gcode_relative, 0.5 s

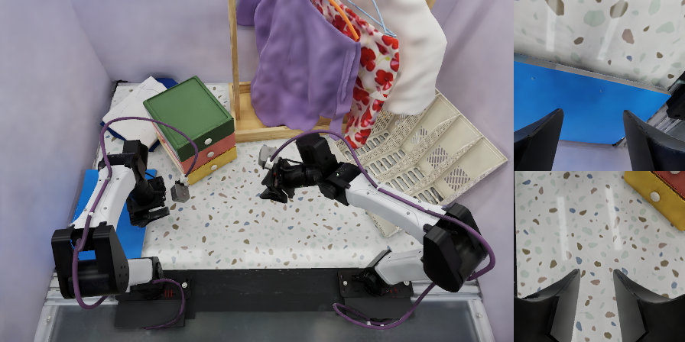R 224 5 170, 11 87 -48, 99 -13 -1, 38. L 188 343 89, -2 -5 -100, -96 -28 3, 64. Camera -157 31 973, 48 -1 -88, -1 -100 1

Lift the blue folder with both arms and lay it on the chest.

T1 G91 G1 X0.0 Y0.0 Z0.0 A0.0 B0.0 C0.0 S39.8
T2 G91 G1 X-9.2 Y8.0 Z4.3 A-5.5 B4.0 C18.8 S59.6
